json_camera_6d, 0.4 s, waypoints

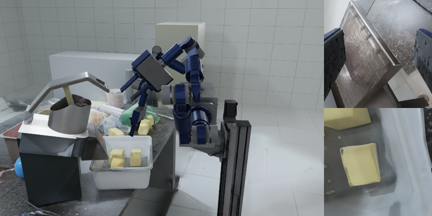R -181 153 1847, -28 90 34, 24 -28 93, 86. L -134 -59 1135, -75 64 15, 60 56 57, 52. Base. Head -24 42. Camera 985, 0 -94 -34
{"right": {"position": [-0.181, 0.153, 1.847], "rotation": [-0.930, -0.340, 0.137, 0.240, -0.282, 0.929], "gripper": 0.086}, "left": {"position": [-0.134, -0.059, 1.135], "rotation": [-0.280, -0.519, 0.807, 0.598, 0.564, 0.570], "gripper": 0.052}, "base": [0.000, 0.000, 0.000], "head": [-0.419, 0.732]}

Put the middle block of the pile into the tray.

{"right": {"position": [-0.210, 0.134, 1.931], "rotation": [-0.775, -0.433, 0.460, 0.587, -0.224, 0.778], "gripper": 0.086}, "left": {"position": [-0.134, -0.059, 1.135], "rotation": [-0.280, -0.521, 0.807, 0.597, 0.564, 0.571], "gripper": 0.052}, "base": [0.000, 0.000, 0.000], "head": [-0.417, 0.732]}
